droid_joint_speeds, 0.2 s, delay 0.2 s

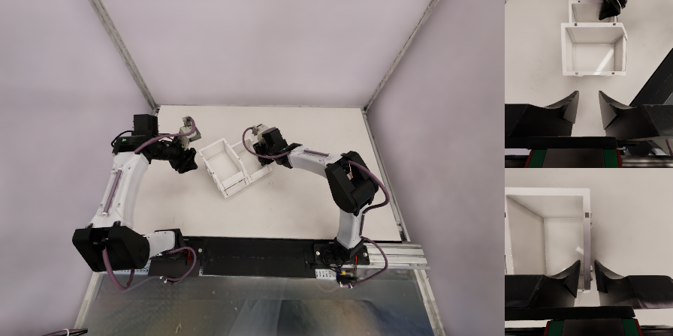R joints 37 112 73 -7 2 1, 394 -12 47, 57 40 -72, 58 -82 1, 30. L joints 5 72 69 -58 38 48, 274 244 199, 40 -59 -70, -82 -57 1, 44. Camera -122 17 842, 50 2 -87, 2 -100 -1

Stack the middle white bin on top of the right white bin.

[0.00, 0.00, 0.00, 0.00, 0.00, 0.00, 1.00, 0.00, 0.00, 0.00, 0.00, 0.00, 0.00, 0.50]
